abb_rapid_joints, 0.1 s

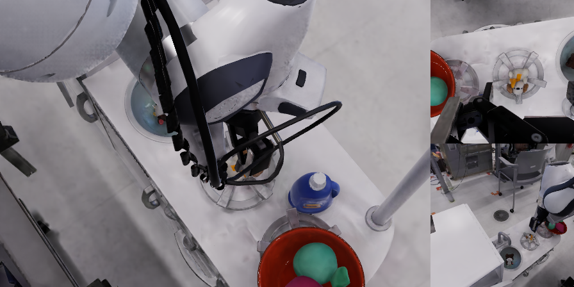R joints -4 60 2 -94 -5 147 8, 603 -13 202, -14 1 -99, 11 99 -1, 87. Camera 418 -250 983, 20 29 -94, 82 -58 0
MoveAbsJ [-4.1,60.2,2.4,-94.3,-4.6,146.8,7.8], vmax, fine, tool0;
g_MoveTo 87.1;

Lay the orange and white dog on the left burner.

MoveAbsJ [-4.0,60.1,2.4,-94.4,-4.5,146.8,8.1], vmax, fine, tool0;
g_MoveTo 87.6;
